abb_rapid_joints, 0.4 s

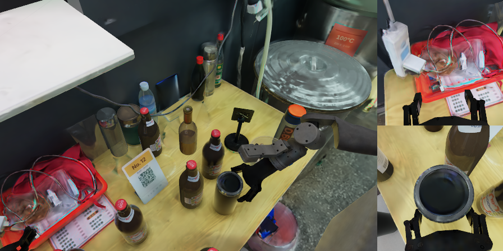R joints -31 54 -3 -120 18 25 36, 291 -164 119, 34 62 -70, 88 -48 0, 72. L joints -13 36 0 -95 -26 51 -20, 565 341 209, 78 -21 -59, -25 -97 1, 72. Camera 168 163 798, 45 -46 -77, -72 -70 0
T_ROB_R: MoveAbsJ [-31.1,54.3,-2.8,-120.0,18.0,24.8,36.1], vmax, fine, tool0;
T_ROB_R: g_MoveTo 72.4;
T_ROB_L: MoveAbsJ [-12.9,35.8,0.1,-94.6,-25.9,51.5,-19.8], vmax, fine, tool0;
T_ROB_L: g_MoveTo 72.4;

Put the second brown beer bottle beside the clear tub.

T_ROB_R: MoveAbsJ [-46.2,56.5,11.8,-122.3,20.5,18.2,39.0], vmax, fine, tool0;
T_ROB_R: g_MoveTo 70.1;
